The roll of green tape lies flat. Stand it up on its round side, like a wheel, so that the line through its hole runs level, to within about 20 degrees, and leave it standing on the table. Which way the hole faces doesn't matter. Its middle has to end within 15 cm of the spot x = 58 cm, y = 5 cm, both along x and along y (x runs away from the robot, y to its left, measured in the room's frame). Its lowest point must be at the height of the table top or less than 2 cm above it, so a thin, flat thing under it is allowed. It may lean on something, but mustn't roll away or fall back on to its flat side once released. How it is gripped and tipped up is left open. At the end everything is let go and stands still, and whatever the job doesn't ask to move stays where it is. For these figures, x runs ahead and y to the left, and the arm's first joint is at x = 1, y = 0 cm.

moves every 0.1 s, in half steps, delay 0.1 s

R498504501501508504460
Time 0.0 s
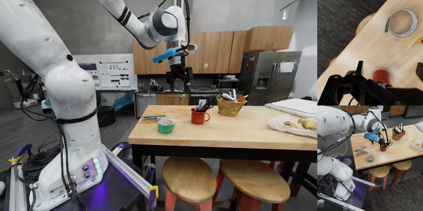C516 R524523380508599492440511579085e419427327

R498508501503518508460
R496516501503532516462
R496520499505544521471
R500522500505550526480
R504524501505552528489
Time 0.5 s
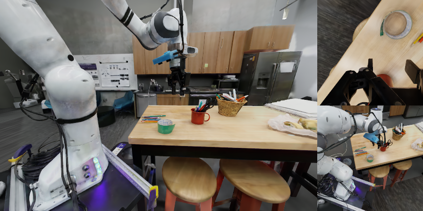C516 R522526380499600494454505589047e421426329

R506526500505554528500
R507530502503554528500
R507532502503554528500
R507532502503554528500
R507534502505554528500
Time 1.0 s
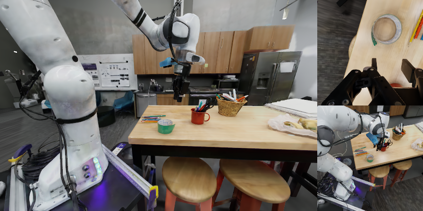C516 R522532380484599500481497598044e429425334

R505534502505554528500
R505534502505554528500
R503532503503554528500
R504532505504554530500
R504532505504554530500
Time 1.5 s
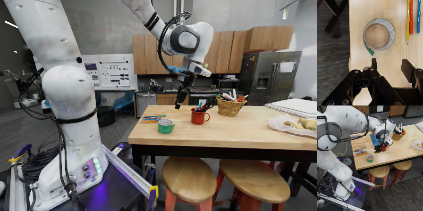C516 R521541380469594513518493598044e438426339

R504530507506554530500
R503528508505552528500
R504516505503538520500
R502512506503534520500
R501508508504532518500
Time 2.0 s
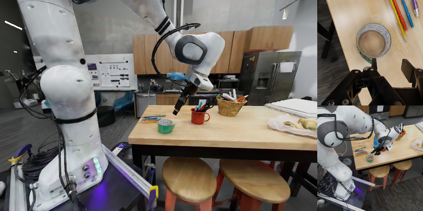C516 R520548381462589525545494589044e444427342

R501506510504534518500
R502502506503526516500
R500504506503528516500
R498504507504532518500
R497506510505534520500
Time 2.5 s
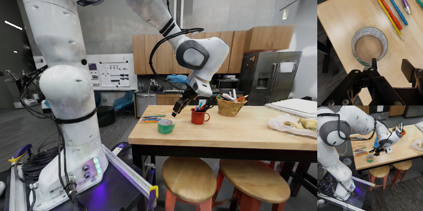C516 R520550382460586532558497581044e447427344

R496504506503526516500
R497500503504516511500
R496496501503510508500
R497492503502508506500
R497492503502506506500
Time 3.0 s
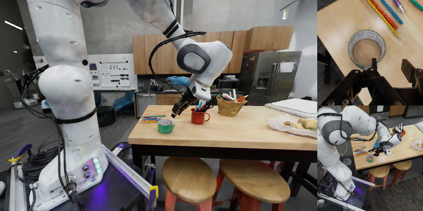C516 R520552383459583538567499574044e449428344

R497492503501506504500
R498492501
R500494500
R500494500
R500494500
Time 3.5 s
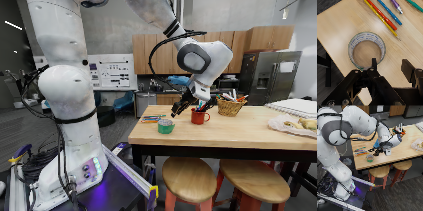C516 R520551383458582539569500573044e449428344

R501494502
R501494502
R501496502
R501496502
hold
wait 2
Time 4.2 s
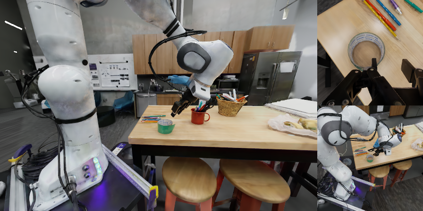C516 R520551383459582539569500572044e449428344

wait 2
R486522513
R475542526
R462568536
R459584540
R469578527
R477572520
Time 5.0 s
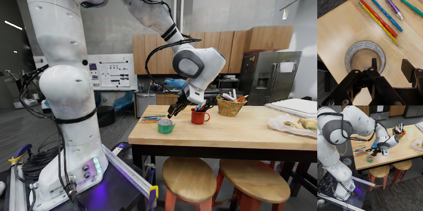C516 R515556388457581540569501572044e449428345

R484564516
R489554512501496496500
R490548508500496494500
R495540504500496494460
R498532501500496494460
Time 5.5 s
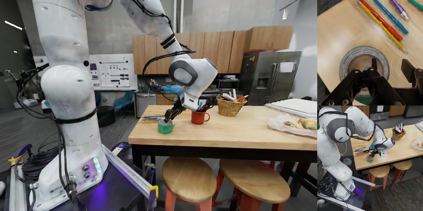C516 R511563391457581540570502572041e452429348

R500528500502496493460
R499524498502496493468
R499524498500496494477
R501524497500496494486
R499516498501498496494
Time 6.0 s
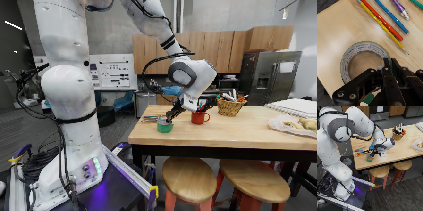C516 R511564392457581540569501572007e452429349

R499510498499498496494
R499490498499498496494
R499472498
R499472496
R499474496
R496480495
R493486492
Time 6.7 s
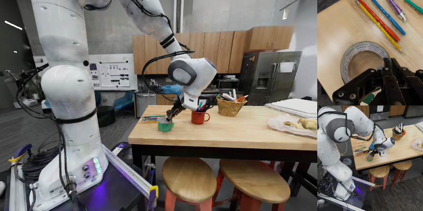C516 R512562392458581541569499572007e451429348

R492488490
R490490491
R491490492
R492490494
R493492498
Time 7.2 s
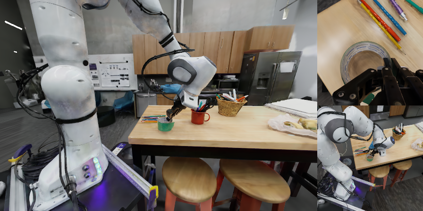C516 R512561391458582539569500573007e450428347

R496496499
hold
hold
hold
hold
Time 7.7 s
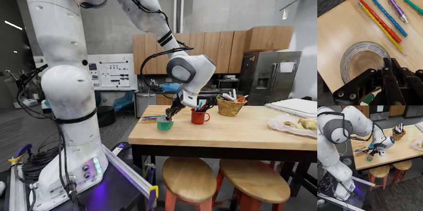C516 R511560391458582539569500573007e448428346

hold
R501496508495498491494
R500490519490496484494
R501480540481494470494
R497472560476494460494
R494466580474494454494
R489466591475492452494
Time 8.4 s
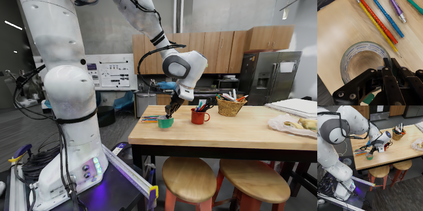C516 R511557398469591527565500576007e443427345

R492474564483496463494
R494482563486496465494
R501488563483496463494
R503494558485496469494
R498494575485494467494
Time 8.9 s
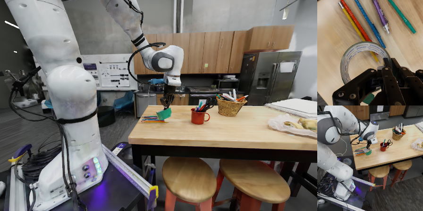C516 R509553411489599513562496579007e435425344

R499494583485494467494
R503494577485494469494
R503496590485494469494
R508498599483494470494
R510504596485494474494
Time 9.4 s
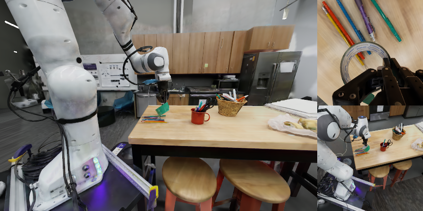C516 R507551422507600502558494581007e433426347

R509512607484494472494
R508516609482492472494
R507518601483494476494
R504520604481494477494
R505522608478494474494
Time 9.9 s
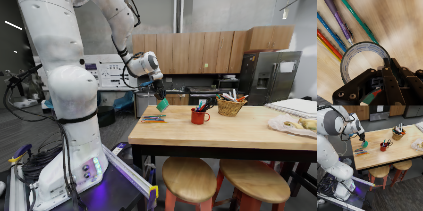C516 R507550438530595491553491584006e438428356

R503522596480494477494
R501528603479494476494
R501532608476492472494
R500532587480494479494
R497540590480494477494
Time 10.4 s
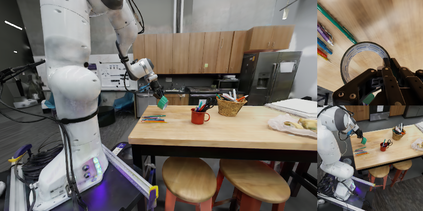C516 R508551453549585481548492588006e444432368

R498544587476494474494
R499538570480494479494
R494548570480494477494
R496550563477494476494
R497546552480494479494
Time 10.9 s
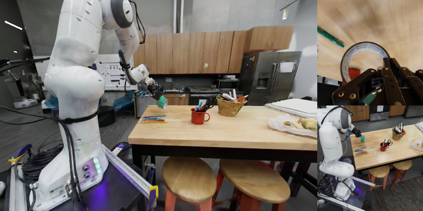C516 R508553461564573474544494590006e447439380

R497552546479494482494
R497552535479496482494
R499550528480496484494
R498548524483496487494
R496548520487498494494
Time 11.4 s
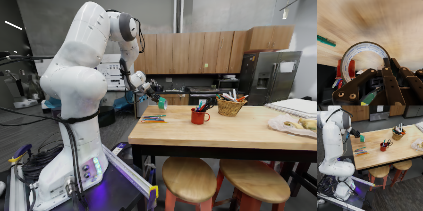C516 R508558466576557469540497591006e448447391

R495546516491498499494
R496544514492498503494
R496544512493498504494
R495538510494500506494
R492534509496500506494
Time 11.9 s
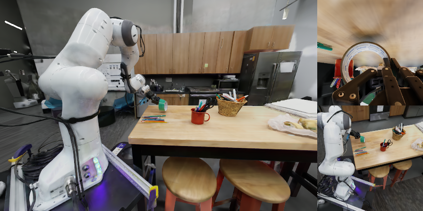C516 R508561467578554468540497592006e448451395

R492530509496500506494
R490528508496498506494
R490528508494498506494
R490528508494498506494
R492526507494498506494
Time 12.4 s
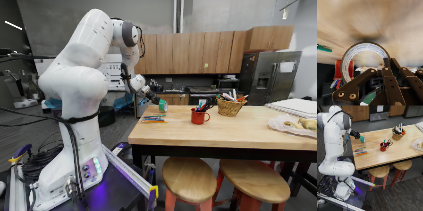C516 R508563468577555468540497592006e448452396

R494520506496498506494
R495514504496500506494
R497512503
R496512501
R496512499
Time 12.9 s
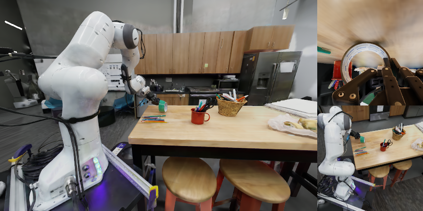C516 R508564469577554467539500592006e448453397

R495512498
R495510498
R495510498
R495510498
R495510498
R495510498
R495510498
R495506498503500501538
R495502498503500501538
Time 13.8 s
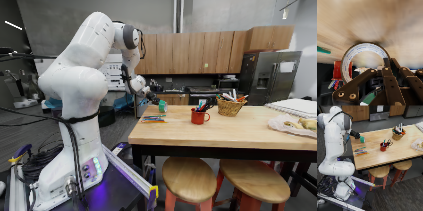C516 R508564469577555467540500592008e449453397

R495500498503500501535
R499490498502500499527
R493478504504500499519
R486468507504500499511
R469456515
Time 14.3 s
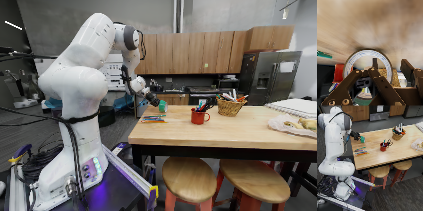C516 R506567469575556466540501592045e448454398

R456442519
R440424523
R428406525498500494500
R429386520498500494515
R434370518498500494515
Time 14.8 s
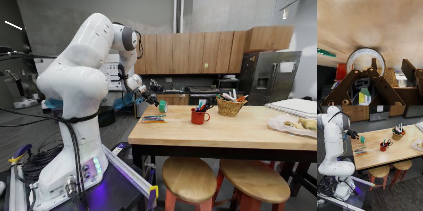C516 R495560475575558467540500592048e445453398

R456360509498500494537
R476356498498500494529
R492388490499500496522
R503420484499500496514
R506448481497500497506
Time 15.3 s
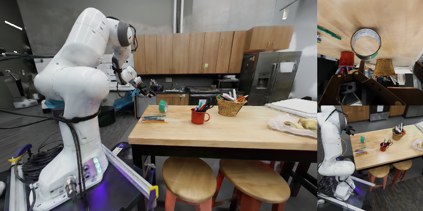C516 R488544479575558468540499592085e440449396

R506464479496500495500
R506468479496500495500
R506468479496500495500
R505470484
R504474486
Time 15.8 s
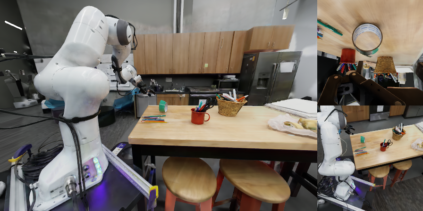C516 R489541478575556466540501591085e440448394

R501482489
R501492491
R500500494
R501504497
R501504502
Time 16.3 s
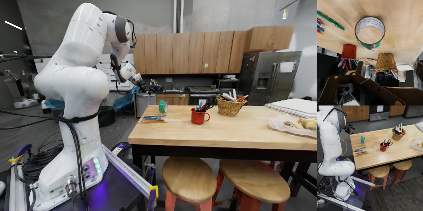C516 R489539476576555466540501592085e439446393

R502504506
R503502508
R503502508
R503502508
R503502508
R503502508
R503502508
R503502508
R502502506
R502502506
R501502504
